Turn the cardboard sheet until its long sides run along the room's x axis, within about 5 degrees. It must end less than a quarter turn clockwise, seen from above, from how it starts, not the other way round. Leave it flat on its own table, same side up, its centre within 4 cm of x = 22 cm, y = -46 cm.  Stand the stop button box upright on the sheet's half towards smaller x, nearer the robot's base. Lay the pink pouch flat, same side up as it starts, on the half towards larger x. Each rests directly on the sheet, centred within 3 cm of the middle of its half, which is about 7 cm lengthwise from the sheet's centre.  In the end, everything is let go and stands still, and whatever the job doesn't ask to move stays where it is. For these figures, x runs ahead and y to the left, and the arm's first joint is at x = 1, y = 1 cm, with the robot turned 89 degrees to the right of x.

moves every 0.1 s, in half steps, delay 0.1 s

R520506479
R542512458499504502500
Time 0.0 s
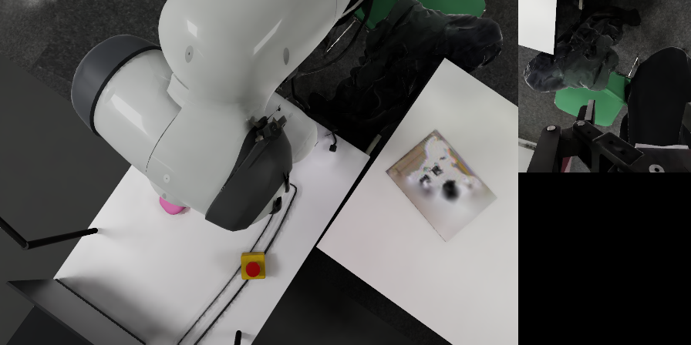C587 R569636363523597510410517541088e482573260

R549514450
R562516437499506502500
R566516433499508502500
R571518429499508502500
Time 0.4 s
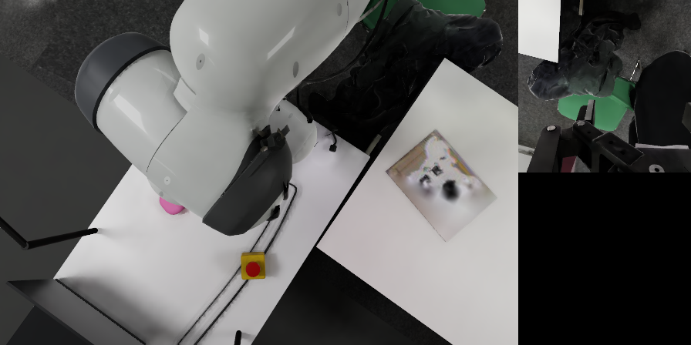C587 R576638355520597509412514545088e483573260

R558514444500506500500
R557516441499508502500
R559518437496510502500
R564520429496512502500
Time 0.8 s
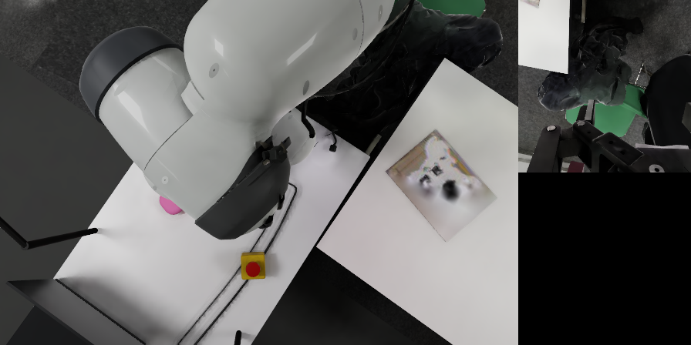C587 R583641347518598508414512550088e483573260

R555516440496508502500
R556516438498510503500
R558516435498510503500
R566516426497512505500
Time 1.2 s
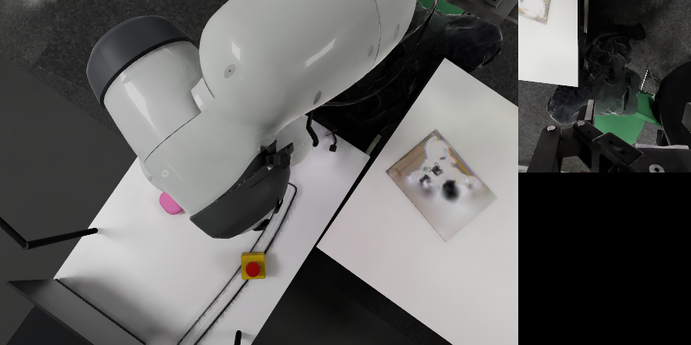C587 R590644337515599506417509556088e484573261

R558510439496510502500
R559510437495510504500
R559510433495512504500
R566512423496514507500
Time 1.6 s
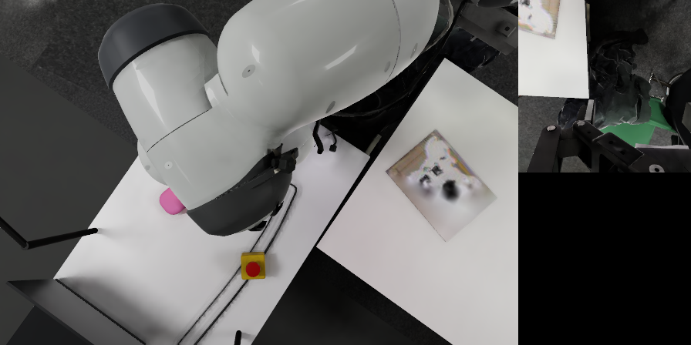C587 R596648328512599505421507561088e486572263

R557508434495510504500
R554510430494510506500
R553510427494510506500
R557514418495512509500
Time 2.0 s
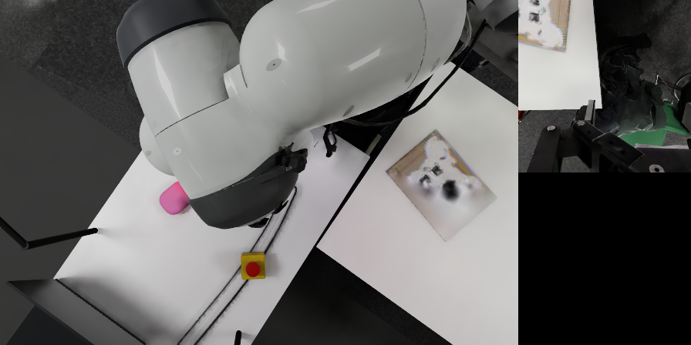C587 R603650318509599504426504567088e489571265

R548508429494510506500
R547510426495510509500
R546510425495510509500
R549514415494510510500
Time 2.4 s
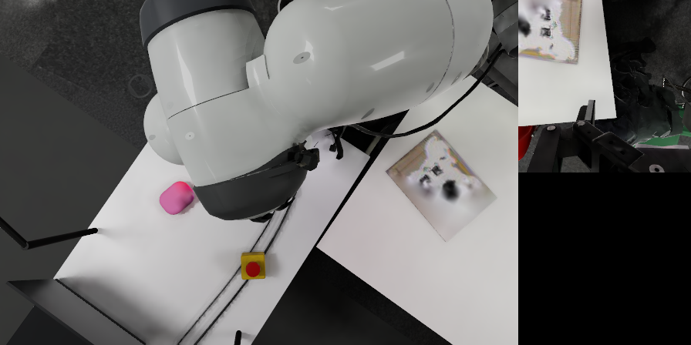C587 R609653308506600503430503571088e493570268

R541510429495508509500
R537510427495506509500
R536510428497506510500
R535508427498506508500
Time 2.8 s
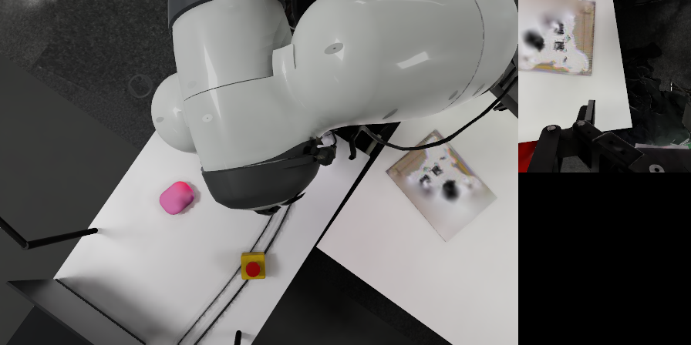C587 R614657297504600501434502575088e497569270

R532508433499506509500
R524502453500504507500
R520500463
R518498471
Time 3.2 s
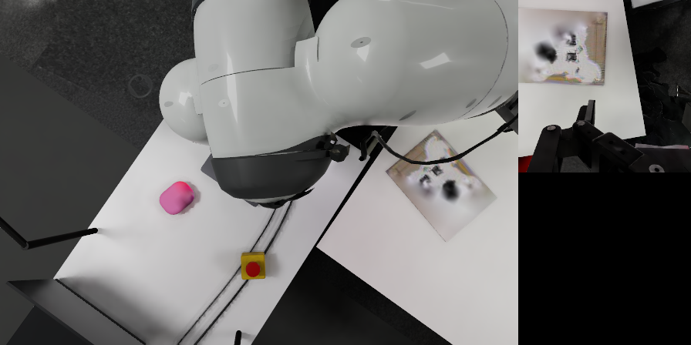C587 R617659288501600499436501577088e500569272

R518498471
R515498472
R515498476
R513498478
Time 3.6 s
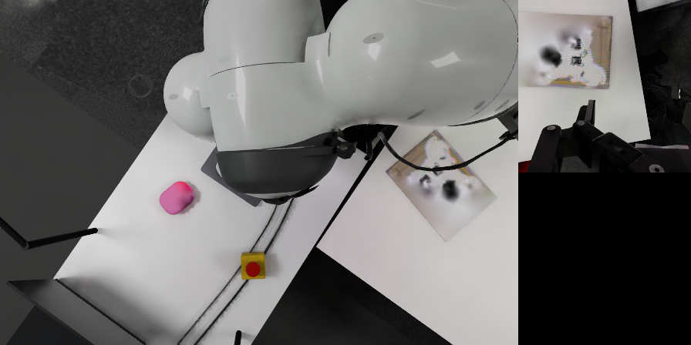C587 R619660285500600499436501577088e502569273

R515496479
R517496480
R515496483
R514494488
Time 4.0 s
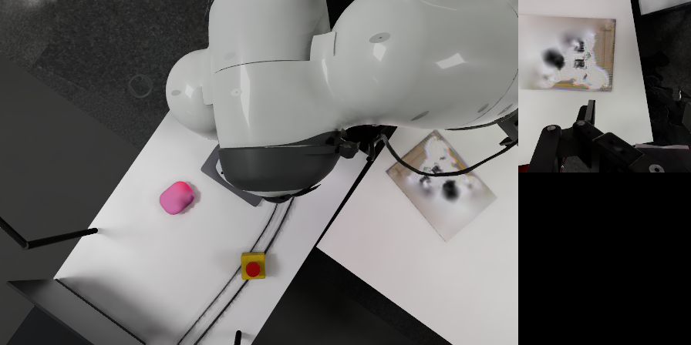C587 R619661282500600499436501577088e503569273

R513494494
R512492496
R511492497
R511492497
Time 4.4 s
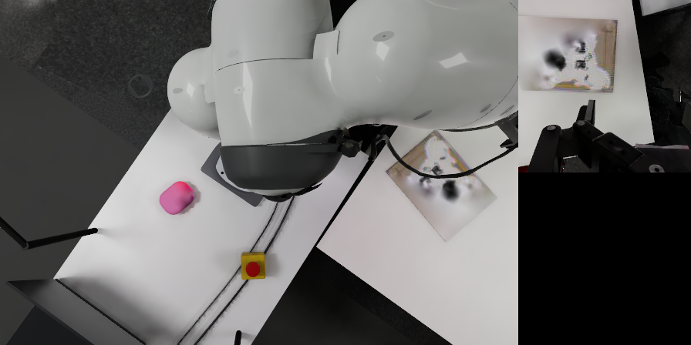C587 R620661282500600499436500577088e503569274

R509494496
R505496496
hold
hold
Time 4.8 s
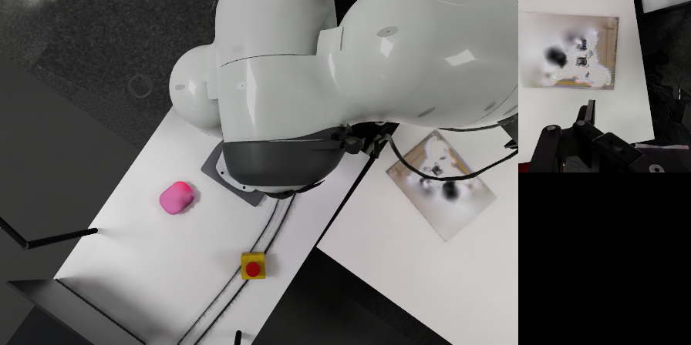C587 R621660281500600500436500577088e504569274

hold
hold
hold
hold
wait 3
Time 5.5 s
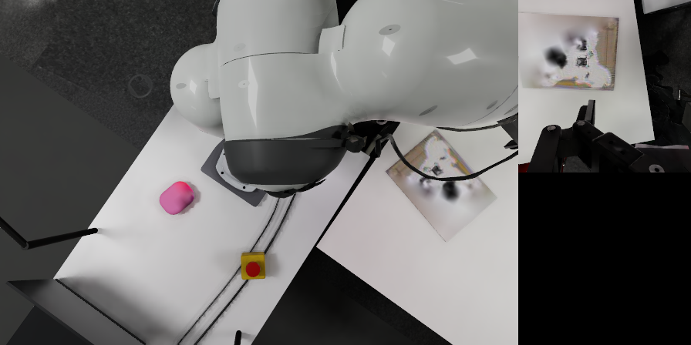C587 R621660281500600500436500577088e504569274

hold
R478506482
R455512463
R449516457500502500500
R433520448499518497500
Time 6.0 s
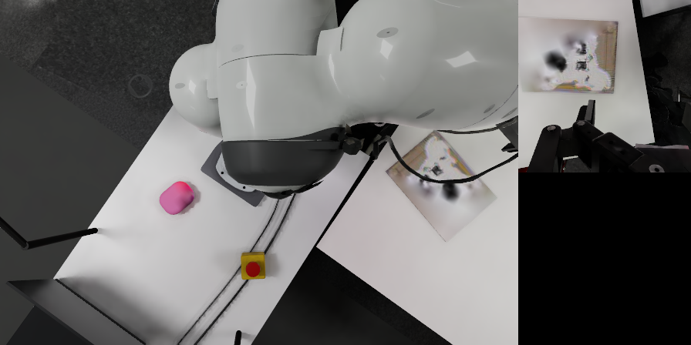C587 R619661278498600500437499577088e502569273

R425520445500532496500
R421522445500546493500
R421522450501552491500
R424522456500554488500
